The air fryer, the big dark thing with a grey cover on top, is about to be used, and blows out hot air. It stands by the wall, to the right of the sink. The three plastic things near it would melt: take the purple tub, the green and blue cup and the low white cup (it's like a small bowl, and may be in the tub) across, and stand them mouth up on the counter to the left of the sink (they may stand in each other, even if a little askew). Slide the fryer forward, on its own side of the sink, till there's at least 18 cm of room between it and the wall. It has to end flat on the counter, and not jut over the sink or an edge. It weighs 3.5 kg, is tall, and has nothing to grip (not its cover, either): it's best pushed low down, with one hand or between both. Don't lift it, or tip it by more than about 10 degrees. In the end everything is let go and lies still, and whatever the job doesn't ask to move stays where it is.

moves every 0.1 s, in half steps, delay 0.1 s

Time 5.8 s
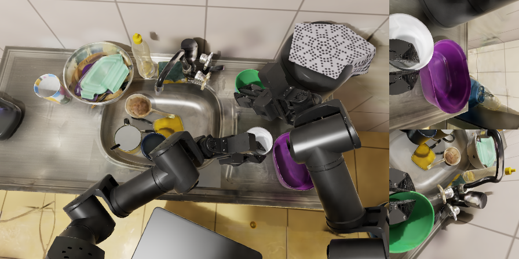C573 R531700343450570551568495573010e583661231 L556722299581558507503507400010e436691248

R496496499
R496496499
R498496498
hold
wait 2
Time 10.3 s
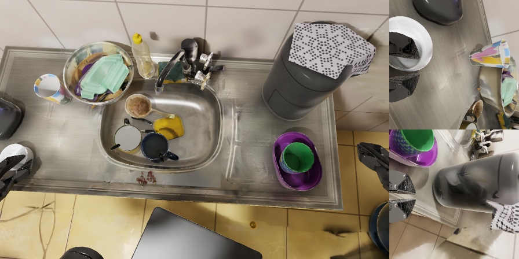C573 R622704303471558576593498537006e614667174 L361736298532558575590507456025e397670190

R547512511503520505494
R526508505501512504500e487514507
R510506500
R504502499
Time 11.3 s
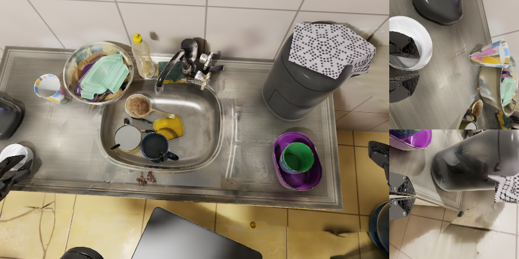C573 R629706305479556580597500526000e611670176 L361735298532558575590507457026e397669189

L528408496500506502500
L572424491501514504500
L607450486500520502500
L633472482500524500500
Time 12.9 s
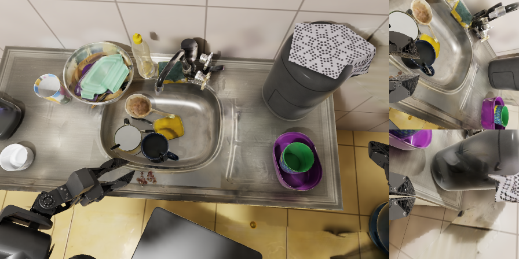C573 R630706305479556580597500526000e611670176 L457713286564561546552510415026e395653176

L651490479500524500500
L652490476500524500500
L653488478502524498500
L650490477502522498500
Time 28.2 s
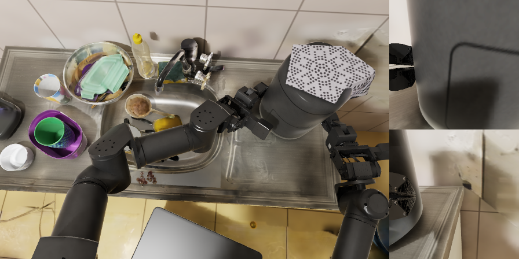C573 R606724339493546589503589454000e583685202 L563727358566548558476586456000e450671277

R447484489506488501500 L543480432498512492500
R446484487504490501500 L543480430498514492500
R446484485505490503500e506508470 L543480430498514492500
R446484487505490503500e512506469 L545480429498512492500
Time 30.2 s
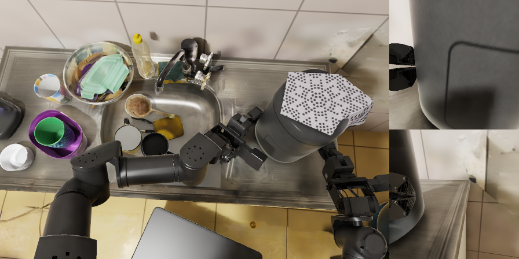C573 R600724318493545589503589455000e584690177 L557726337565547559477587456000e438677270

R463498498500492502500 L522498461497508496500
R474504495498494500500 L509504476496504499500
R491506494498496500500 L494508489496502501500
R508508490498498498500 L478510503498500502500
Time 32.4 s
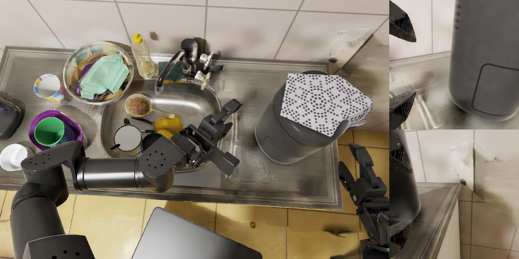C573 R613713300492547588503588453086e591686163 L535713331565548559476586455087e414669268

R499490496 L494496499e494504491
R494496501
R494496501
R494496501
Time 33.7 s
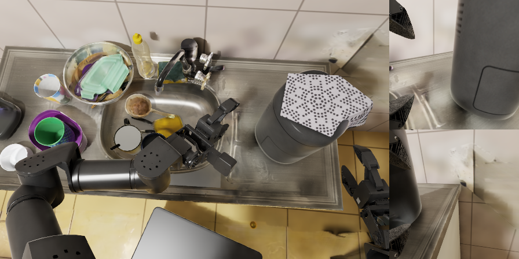C573 R613711299492547588504588453092e592685161 L533712331565548559476586455093e412668267

hold
hold
hold
hold
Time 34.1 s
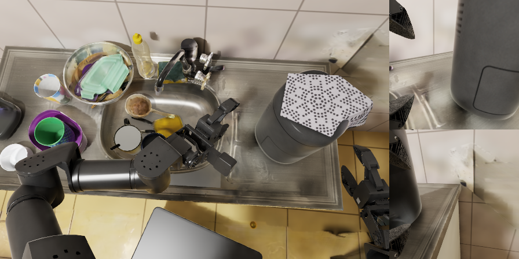C573 R613711299492547588504588453092e592685161 L533712331565548559476586455093e412668267

hold
hold
hold
hold
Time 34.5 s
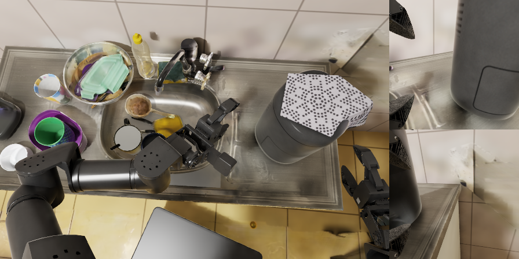C573 R613711299492547588504588453092e592685161 L533712331565548559476586455093e412668267

done
